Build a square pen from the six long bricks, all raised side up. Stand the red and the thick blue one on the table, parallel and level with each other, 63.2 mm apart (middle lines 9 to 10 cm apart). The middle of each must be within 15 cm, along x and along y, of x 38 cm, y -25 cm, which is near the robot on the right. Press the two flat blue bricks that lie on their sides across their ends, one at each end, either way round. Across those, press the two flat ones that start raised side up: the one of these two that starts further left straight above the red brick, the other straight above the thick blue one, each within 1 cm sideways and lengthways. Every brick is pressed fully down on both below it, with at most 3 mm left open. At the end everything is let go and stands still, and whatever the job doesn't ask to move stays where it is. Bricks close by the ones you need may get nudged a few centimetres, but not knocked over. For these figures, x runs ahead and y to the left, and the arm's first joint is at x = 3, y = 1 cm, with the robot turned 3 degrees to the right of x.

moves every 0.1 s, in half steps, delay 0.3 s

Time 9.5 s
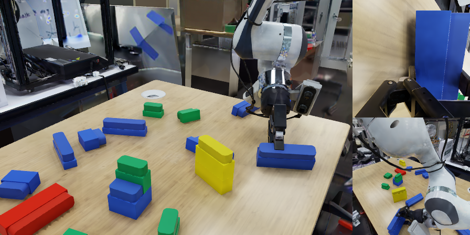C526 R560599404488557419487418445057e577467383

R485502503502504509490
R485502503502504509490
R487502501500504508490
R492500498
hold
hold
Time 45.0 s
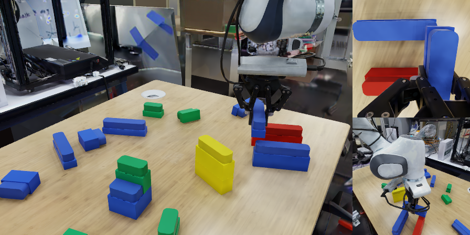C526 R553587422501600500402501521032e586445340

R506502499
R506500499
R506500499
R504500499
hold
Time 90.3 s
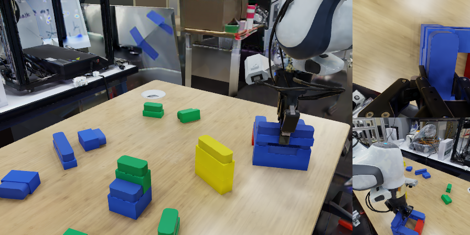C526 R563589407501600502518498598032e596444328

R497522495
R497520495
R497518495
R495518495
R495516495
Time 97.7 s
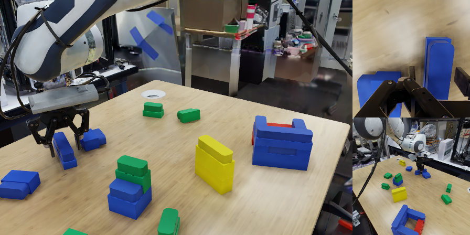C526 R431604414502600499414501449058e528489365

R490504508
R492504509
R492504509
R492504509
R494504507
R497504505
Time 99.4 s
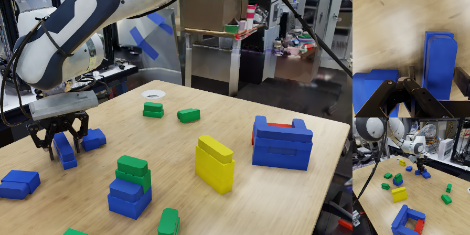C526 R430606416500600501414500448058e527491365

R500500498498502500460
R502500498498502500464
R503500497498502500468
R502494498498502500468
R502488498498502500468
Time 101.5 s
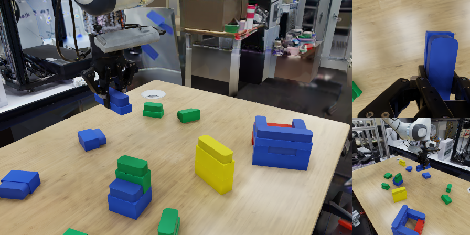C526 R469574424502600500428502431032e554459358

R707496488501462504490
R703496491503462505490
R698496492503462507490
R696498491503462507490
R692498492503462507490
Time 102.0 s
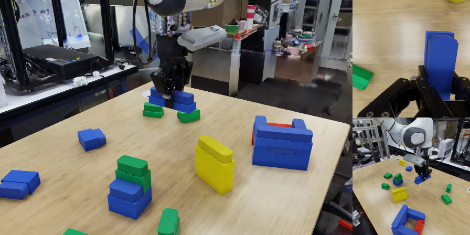C526 R506575427503600499444501417032e571450349

R690498494503462507490
R681502494503462507490
R675508495505462505490
R655518495505466505490
R638528495505468503490
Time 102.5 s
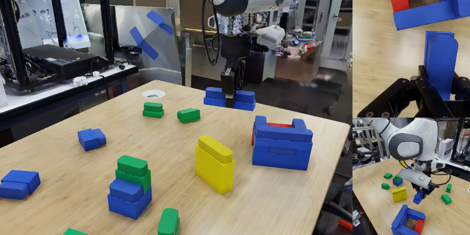C526 R539576430502600498461499408032e583446342

R602532493506474501490
R573534495506478501490
R538526494506484501490
R517522496504488499490
R507516495504490499490
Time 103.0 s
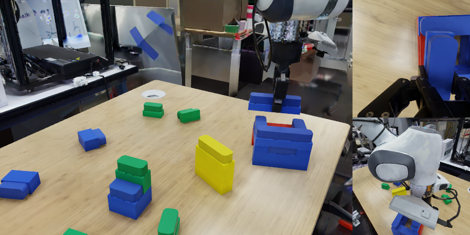C526 R567581431500600498476498403032e589445340

R505510497504492499490
R505508497504492499490
R505506497504492499490
R505506497504492499490
R505506497504494501490
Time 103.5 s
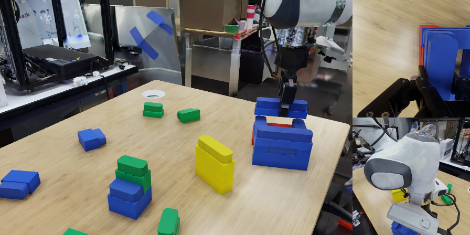C526 R569583431500600498478498402032e589445341

R503502497
hold
hold
R500496500
R500496500
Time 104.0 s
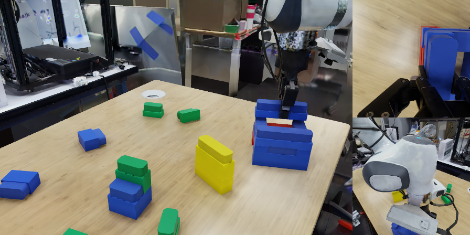C526 R570584431500600500481500402032e589445341

R498496500
R498496500
R498496500
R498496498
hold
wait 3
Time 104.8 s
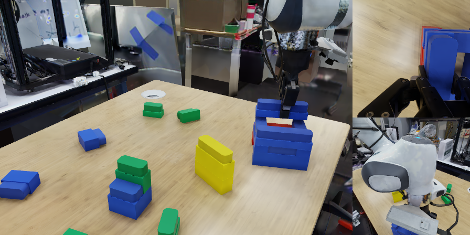C526 R570584431499600501481501402032e590445340

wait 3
R498502500
R498506500
R498510500
R498516502
R498524502
R497530503
R496534507
R496536509
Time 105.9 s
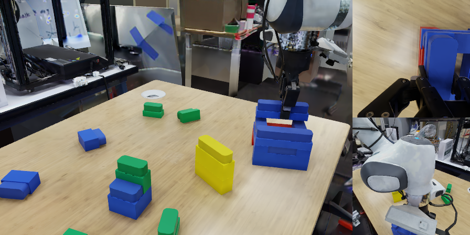C526 R570584430500600500482500402032e589445340

R496536509
R496534511
R496532509
R496534507
R497536505
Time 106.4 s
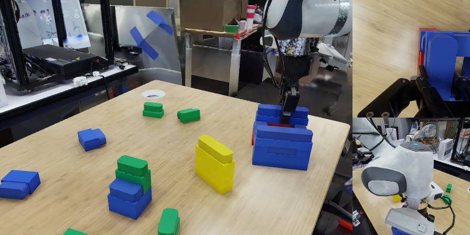C526 R570587429499600501481500402032e588445342

R498536502
R497534503
R495530505
R494522507
R496520507
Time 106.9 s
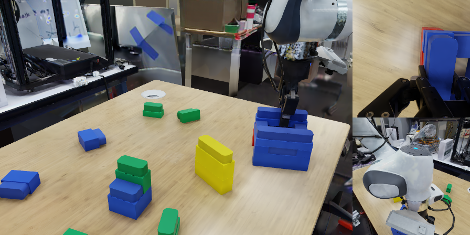C526 R570590430499600500481500402032e588446344

R494518507
R494518507
R494518507
R494516507
R496512507
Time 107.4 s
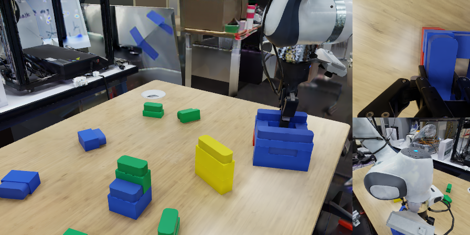C526 R570591430499600500481500402032e587446345

R496512507
R496512507
R496512507
R497512505
R497512505
R497512505
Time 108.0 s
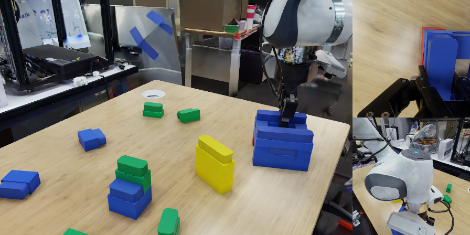C526 R570591430499600501481500402032e586446346

R497512505
R497512505
R497512505
R497510505498502498540
R497508505498502498540
R497504505498502498540
R498498508500502498540
R498474510500502498539
R500452510500502498530
R496418507500502498520
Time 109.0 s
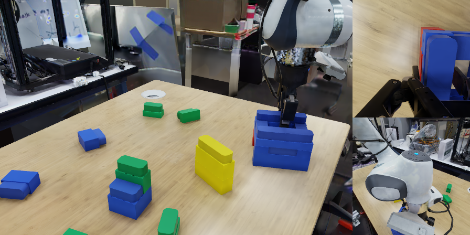C526 R570593429499600500482500402058e586446346

R496388501500502498512
R482368496
R470358489
R452370484
R443384479498506498500
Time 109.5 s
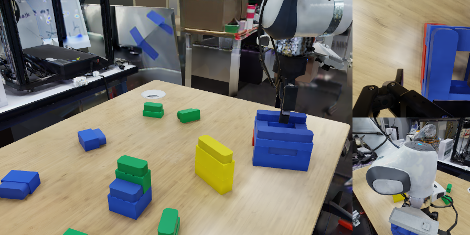C526 R568583432499600500483500401087e589445341

R455412482499506496500
R468434485499506496500
R490458490497506493500
R504472493497506493500
R510480494497506493500
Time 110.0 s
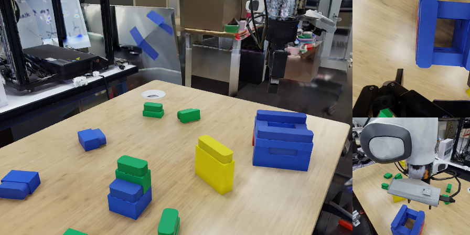C526 R557565430497600501483501401087e593444330

R511482494499506494500
R511482494499506494500
R511482494499506494500
R509482496499504496500
R505486497
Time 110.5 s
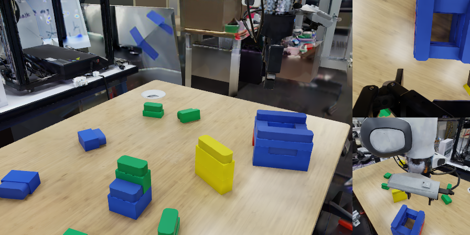C526 R556564429498600500483500402087e594444329

R502492498
hold
hold
hold
hold
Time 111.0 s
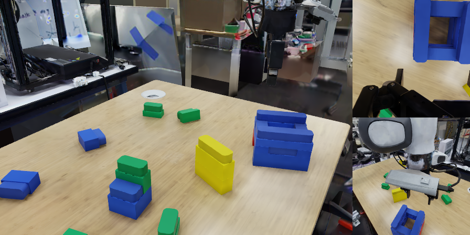C526 R557561429500600500481500402087e595444327

hold
hold
hold
hold
hold
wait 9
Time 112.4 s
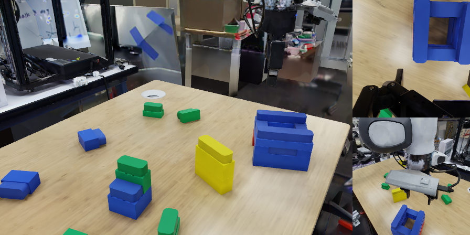C526 R557562429500600500481500402087e595444327

hold
hold
hold
hold
hold
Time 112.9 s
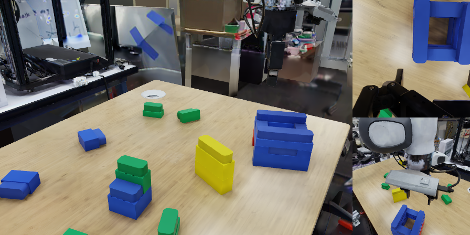C526 R557562429500600500481500402087e595444328

done
